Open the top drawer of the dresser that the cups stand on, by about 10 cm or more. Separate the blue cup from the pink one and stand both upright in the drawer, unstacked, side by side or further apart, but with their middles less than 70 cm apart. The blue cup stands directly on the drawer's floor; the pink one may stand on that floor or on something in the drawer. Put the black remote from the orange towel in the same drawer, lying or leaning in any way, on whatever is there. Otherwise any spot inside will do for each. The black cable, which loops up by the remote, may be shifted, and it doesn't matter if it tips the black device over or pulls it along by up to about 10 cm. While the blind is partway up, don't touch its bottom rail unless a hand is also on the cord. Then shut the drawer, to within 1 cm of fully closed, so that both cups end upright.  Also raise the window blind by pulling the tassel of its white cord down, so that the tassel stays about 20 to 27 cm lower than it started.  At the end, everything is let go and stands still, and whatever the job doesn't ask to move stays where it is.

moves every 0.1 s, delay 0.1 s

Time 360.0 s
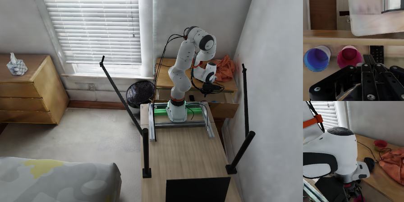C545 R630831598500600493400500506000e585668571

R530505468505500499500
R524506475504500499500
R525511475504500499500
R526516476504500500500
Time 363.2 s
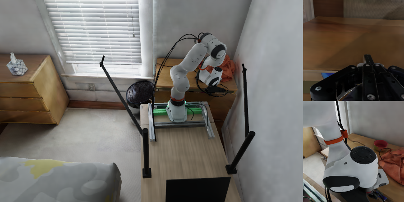C545 R645844621501599513400500504000e609683575

R505502530504502499500
R505502527503502499500
R504502523503503499500
R504502520503503499500
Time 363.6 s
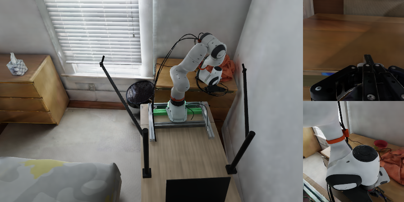C545 R645844624501599514400500504000e609684575

R504502518503502499500
R504500511502502499500
R503498503
R503495496501502499500
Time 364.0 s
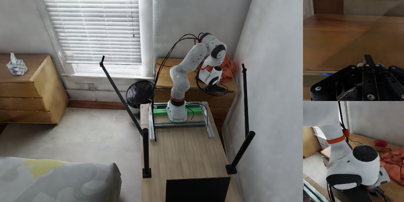C545 R645844624501599514400500505000e609684575

R502493489
R501483484498502499500
R498474480496501499500
R494464480493501500500
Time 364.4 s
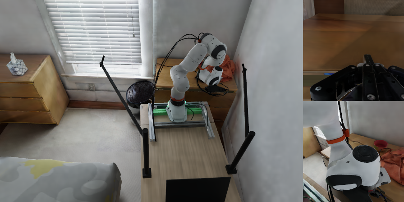C545 R647843623501599515400500506000e609683575

R490457480491500500500
R490464482492501500500
R491474483494501500500
R492485484496502500500
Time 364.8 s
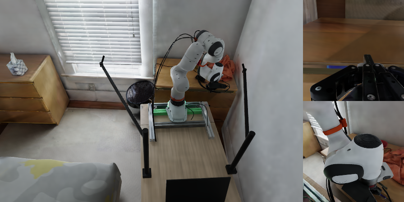C545 R647834622502600509400501504000e601677573

R492493485497502501500
R493497486497502501500
R494497487498502501500
R496496490
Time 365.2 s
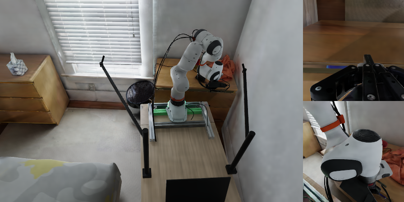C545 R645833620501600508400501505000e598675572

R498496493
R499497497
R500498500
hold
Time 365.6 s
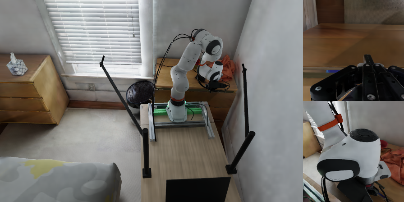C545 R644832617501600507400501506000e597674571

hold
hold
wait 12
R497487500499500500540
R494472500499500500540
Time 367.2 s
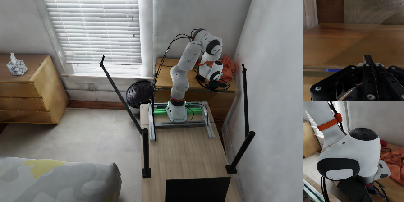C545 R644832618501600507400501506004e595673571

R489451499498501500540
R486432496497501500540
R482420491496499499540
R479415487495498497540
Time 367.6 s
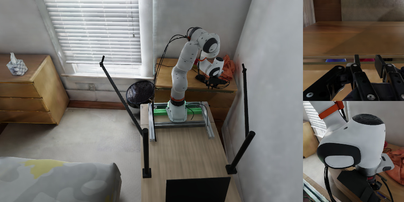C545 R642819621498600507400497508041e583668570

R477416484495498496540
R476419484496498496539
R478431487497498496529
R480443490499498497520
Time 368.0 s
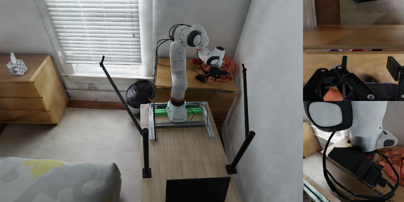C545 R638796619499600501400499508078e556663570

R485464492501499498511
R489481494
R491493496
R492499498503498501500
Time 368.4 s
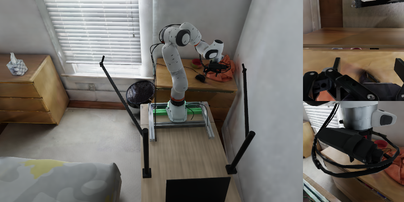C545 R636787618502600499400502508089e543664569

R493500499503498501500
R495499500502498500500
R497498500
R498497501
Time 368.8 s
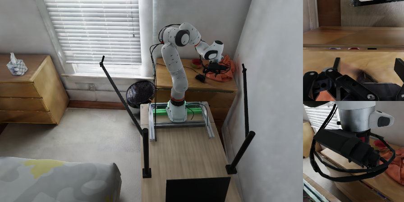C545 R634788617500600501400500507089e542664569

R499498501
hold
hold
hold
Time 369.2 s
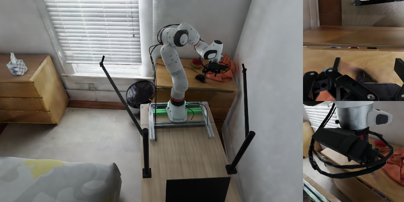C545 R634787617501600501400501506089e540664569

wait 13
R502499500
R502499500
R502499500
R502499500
R502499501
hold
hold
hold
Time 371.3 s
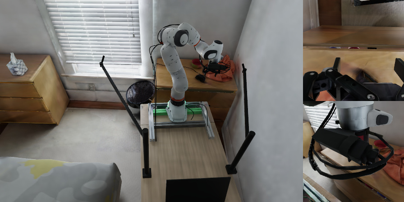C545 R634787618501600502400501506089e540664569

hold
hold
hold
hold
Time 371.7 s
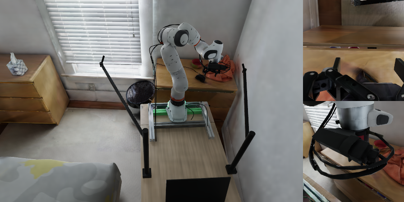C545 R634787618501600502400501506089e540664569

hold
hold
hold
hold
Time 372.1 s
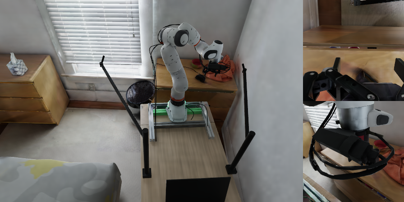C545 R634787618501600502400501506089e540664569

done
